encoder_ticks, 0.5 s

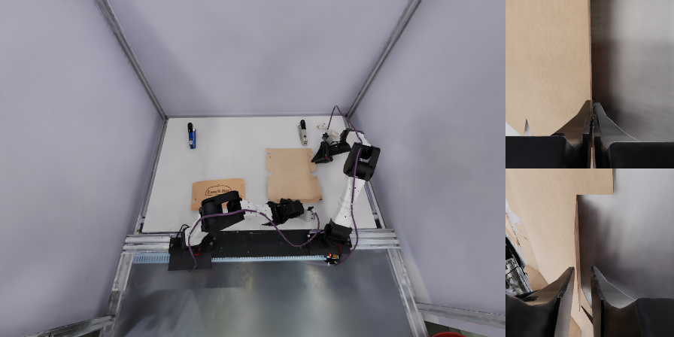R joints -20 142 111 -70 -51 -20, 417 -315 19, 13 78 -61, -3 -61 -79, 17. L joints -79 120 67 9 -25 37, 191 -154 16, 55 -56 -62, -75 2 -67, 2. Camera -140 39 951, 49 -1 -87, -3 -100 0
1823,3667,3308,1254,1471,1825,17,1150,3418,2815,2154,1763,2467,2

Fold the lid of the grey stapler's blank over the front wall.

1823,3666,3319,1248,1466,1833,18,1230,3394,2937,1899,2039,2346,0
